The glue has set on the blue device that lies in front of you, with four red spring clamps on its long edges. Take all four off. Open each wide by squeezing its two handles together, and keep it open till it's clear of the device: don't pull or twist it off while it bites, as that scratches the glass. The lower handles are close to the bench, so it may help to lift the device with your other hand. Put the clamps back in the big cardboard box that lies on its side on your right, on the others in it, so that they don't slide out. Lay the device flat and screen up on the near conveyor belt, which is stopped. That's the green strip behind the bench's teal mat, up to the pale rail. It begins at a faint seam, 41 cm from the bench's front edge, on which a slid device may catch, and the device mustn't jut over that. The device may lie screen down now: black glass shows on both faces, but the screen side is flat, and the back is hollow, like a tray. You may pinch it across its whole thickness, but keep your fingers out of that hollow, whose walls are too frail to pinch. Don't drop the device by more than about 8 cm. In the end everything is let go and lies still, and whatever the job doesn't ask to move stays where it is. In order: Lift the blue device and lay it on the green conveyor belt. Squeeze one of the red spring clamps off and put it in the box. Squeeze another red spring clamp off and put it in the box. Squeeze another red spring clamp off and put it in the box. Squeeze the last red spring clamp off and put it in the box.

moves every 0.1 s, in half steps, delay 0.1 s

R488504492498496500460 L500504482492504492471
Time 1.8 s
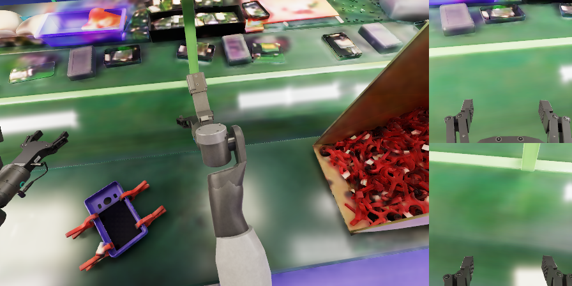C559 R484635351476559577596501528072e518624229 L378636335504528596600499496072e381628191

R478506483494494500460 L499508462486508484471
R459514469488488498460 L492508434479514473480
R445516461486484498460 L490514412471518465500
R431516452486480498470 L484512404467518465500
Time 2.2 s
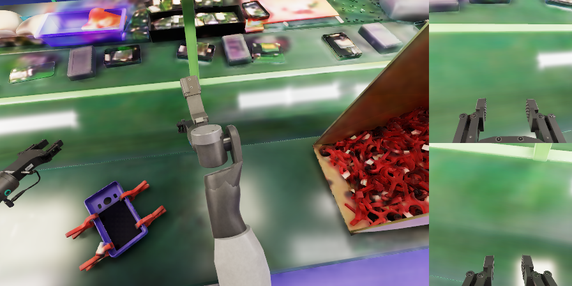C559 R478637347473564572594502534021e519623230 L379638326518538591598482489044e378627187

R427518448484480498487 L486514402465518463500
R427520446482478496500e581460544 L486512402467518463500
R427524444480476493500e569456552 L484514402467518463500
R425526442480476493500 L484516402465520463500
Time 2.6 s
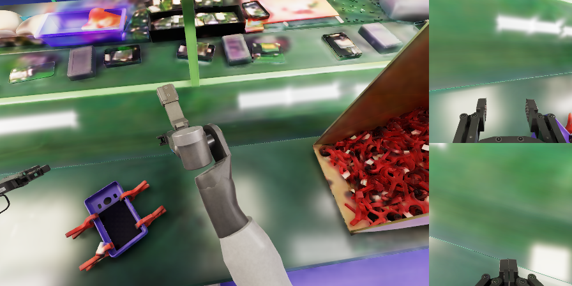C559 R463641336463572558588508546000e527619234 L379640306543550575586452483044e370623181

R427526446482478494500 L482520404465520463500e417454466
R427524448484478496500 L484522402463518463500e389426453
R429524448484478496500 L485528396461520465500
R431524446482478496500e497468550 L489540392459522469500
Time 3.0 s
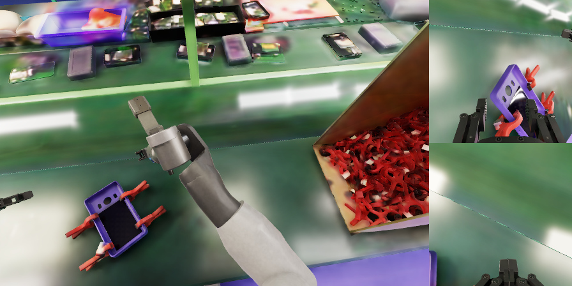C559 R448646325457580542580513558000e531613243 L378641286568549555565425485044e353613174

R431524448482478496500e491466554 L495542392457524467500
R439522456484482494500 L505556394457526477500e420410510
R443520461486484496500 L511570398456526487500e433422528
R455512469490486498500e485478532 L514562422466522495500
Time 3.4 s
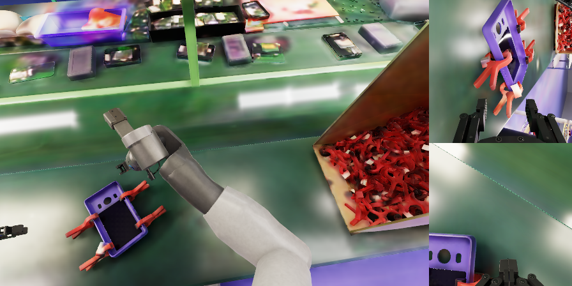C559 R435651314454585525572519567000e529608252 L379649266585545528547412499044e337597173

R471510479492490498500e495474530 L509546450478516501500
R488504494 L507520478490508502500
L502506494e490486510
L498500500e490486508
